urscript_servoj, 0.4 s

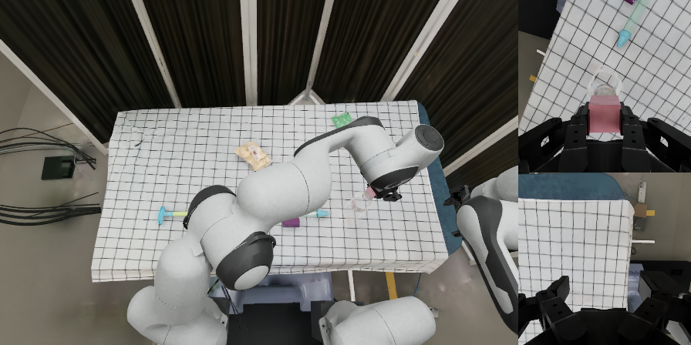R joints 21 -49 -51 -142 -38 103 34, 298 -500 303, 0 0 -100, -100 -5 0, 81. L joints -24 30 -39 -87 19 109 129, 395 -304 263, -1 1 -100, 87 50 0, 28. Camera 52 54 1166, 40 1 -92, 3 -100 0
servoj([0.3750, -0.8586, -0.8982, -2.4847, -0.6576, 1.8004, 0.5988]) # right
rq_move(13) # right
servoj([-0.4156, 0.5238, -0.6823, -1.5144, 0.3393, 1.9074, 2.2598]) # left
rq_move(170) # left

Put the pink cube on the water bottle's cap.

servoj([-0.3981, 0.5078, -0.6855, -1.5603, 0.3325, 1.9415, 2.2609]) # left
rq_move(253) # left
